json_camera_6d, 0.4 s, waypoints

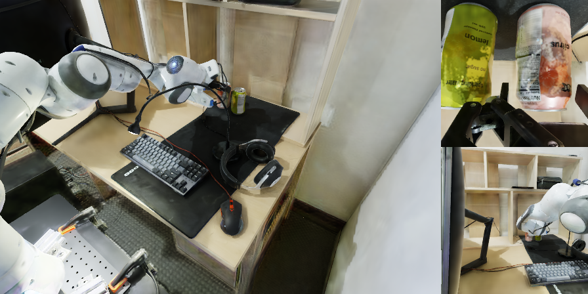R 11 -278 1095, 50 3 86, -79 -39 47, 77. Camera 628, 0 -76 -65
{"arm": {"position": [0.011, -0.278, 1.095], "rotation": [-0.352, 0.920, 0.175, -0.790, -0.392, 0.471], "gripper": 0.077}}

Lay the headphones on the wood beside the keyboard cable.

{"arm": {"position": [0.012, -0.291, 0.940], "rotation": [-0.310, 0.936, -0.167, -0.894, -0.228, 0.386], "gripper": 0.055}}
